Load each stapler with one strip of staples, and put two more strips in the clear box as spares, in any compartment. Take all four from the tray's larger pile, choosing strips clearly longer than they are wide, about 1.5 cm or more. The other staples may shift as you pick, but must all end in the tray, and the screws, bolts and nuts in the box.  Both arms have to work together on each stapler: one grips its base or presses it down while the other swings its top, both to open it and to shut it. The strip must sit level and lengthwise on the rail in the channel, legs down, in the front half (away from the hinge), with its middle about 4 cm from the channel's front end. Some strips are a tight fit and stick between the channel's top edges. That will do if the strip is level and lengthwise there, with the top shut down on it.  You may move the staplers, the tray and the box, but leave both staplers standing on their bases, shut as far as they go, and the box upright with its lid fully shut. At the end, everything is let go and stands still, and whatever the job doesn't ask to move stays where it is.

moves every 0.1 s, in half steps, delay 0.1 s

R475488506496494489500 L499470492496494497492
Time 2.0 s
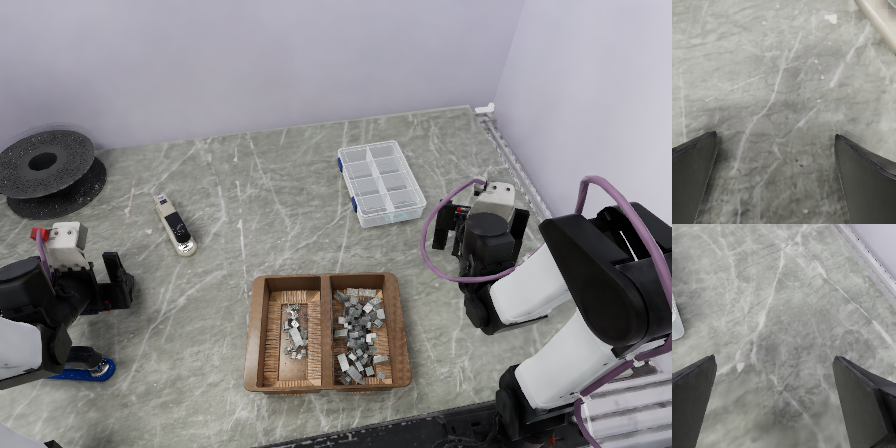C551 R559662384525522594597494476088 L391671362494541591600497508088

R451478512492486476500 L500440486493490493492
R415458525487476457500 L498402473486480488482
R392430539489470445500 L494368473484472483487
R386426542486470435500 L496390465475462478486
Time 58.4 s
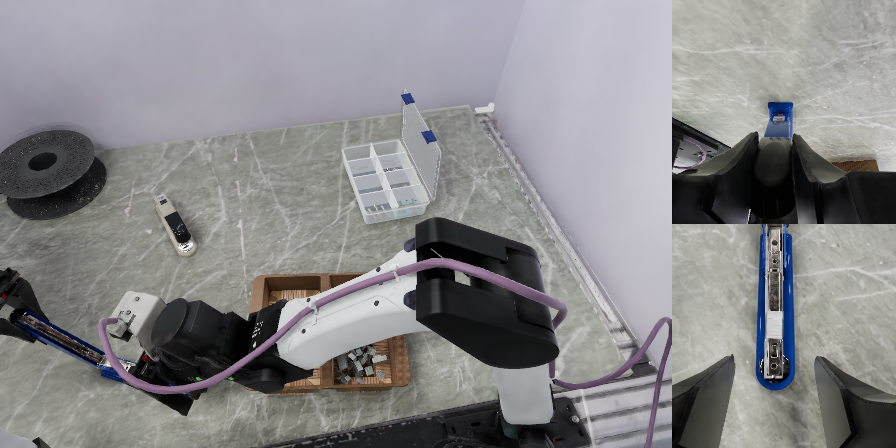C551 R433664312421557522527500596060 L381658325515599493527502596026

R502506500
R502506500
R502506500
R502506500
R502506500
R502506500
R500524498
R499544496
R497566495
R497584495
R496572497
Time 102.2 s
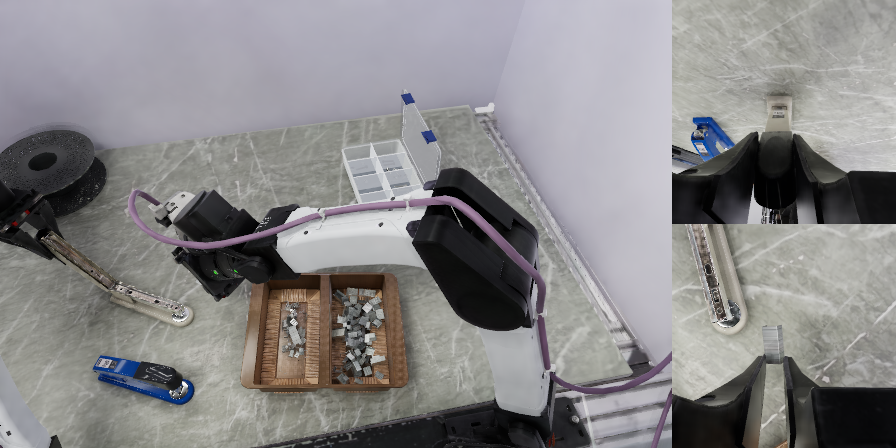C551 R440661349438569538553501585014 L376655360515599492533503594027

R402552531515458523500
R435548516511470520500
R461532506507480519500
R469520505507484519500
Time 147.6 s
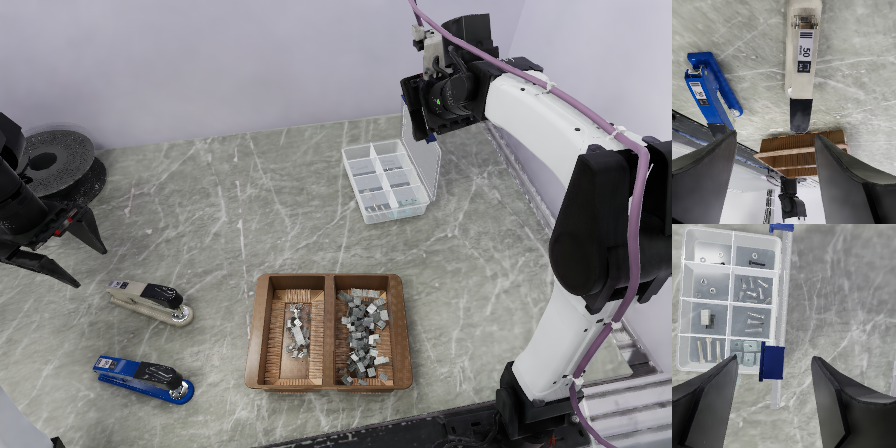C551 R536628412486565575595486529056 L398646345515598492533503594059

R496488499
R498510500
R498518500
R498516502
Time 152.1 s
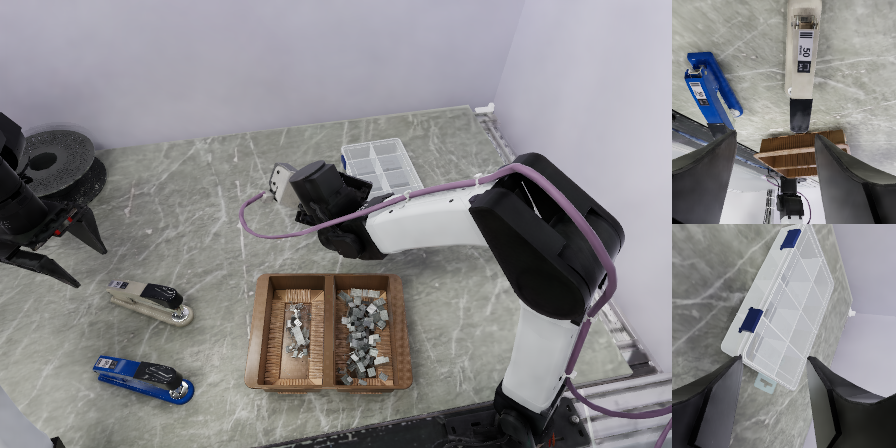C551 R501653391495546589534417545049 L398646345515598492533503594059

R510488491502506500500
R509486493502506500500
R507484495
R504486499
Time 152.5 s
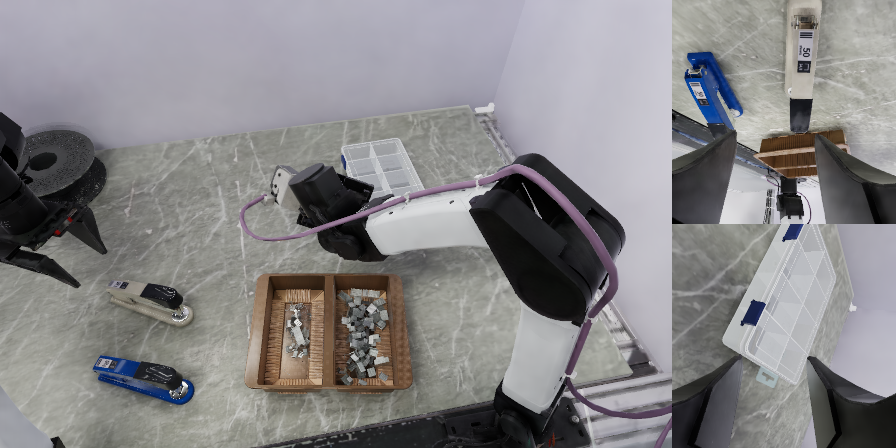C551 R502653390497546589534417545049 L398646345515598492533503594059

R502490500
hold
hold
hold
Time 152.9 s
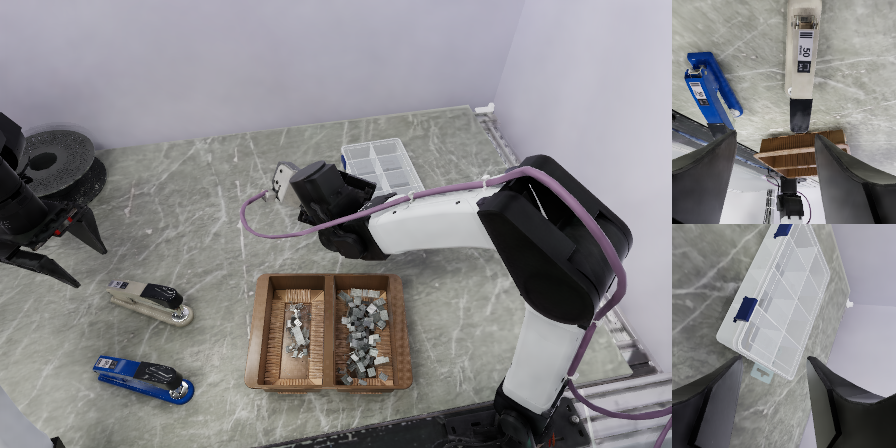C551 R503652390498545589535417543049 L398646345515598492533503594059

hold
hold
hold
R496502501
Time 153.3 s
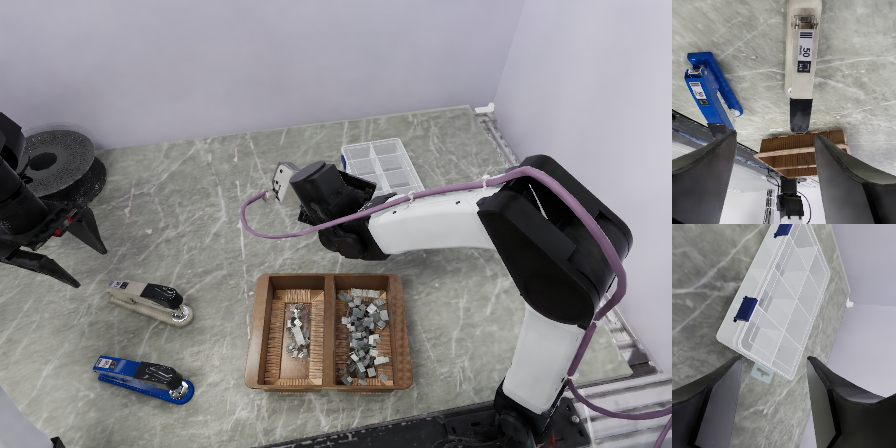C551 R503652390498545589535417543049 L398646345515598492533503594059

hold
hold
hold
hold
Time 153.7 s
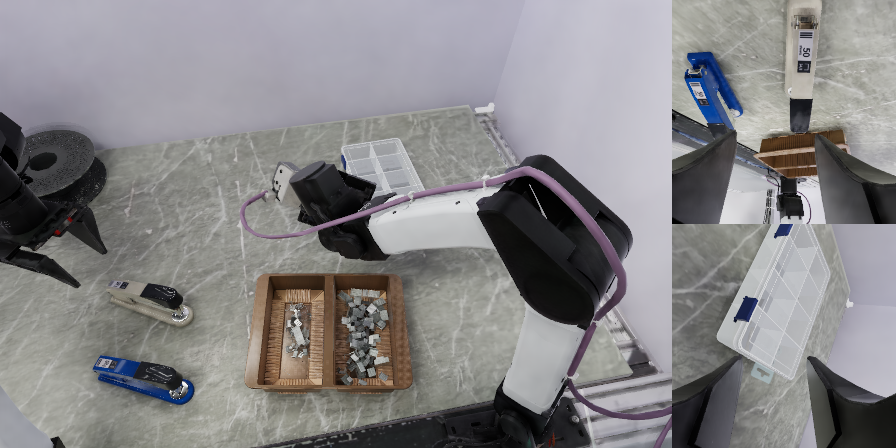C551 R503652390498545589535417543049 L398646345515598492533503594059

hold
hold
hold
hold
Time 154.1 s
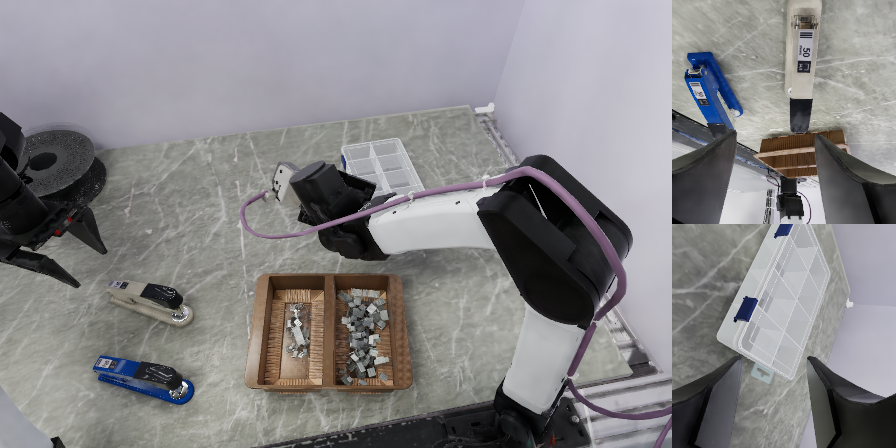C551 R503652390498545589535417543049 L398646345515598492533503594059

done
